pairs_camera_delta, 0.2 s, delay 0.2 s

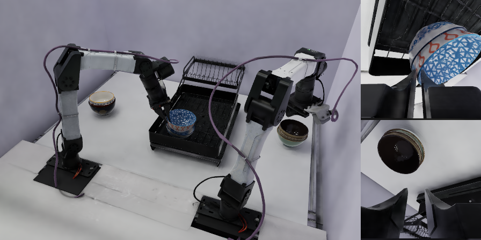R 417 -25 1068, 17 74 65, -85 45 -29, 29. L -52 -6 1128, 33 73 59, 93 -37 -6, 8. Camera 820, 0 -80 -60

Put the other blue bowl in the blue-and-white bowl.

R: grip=+1 | L: position x=-3 y=-2 z=-3 rotation rx=-0.1 ry=-0.1 rz=+0.4 grip=+23
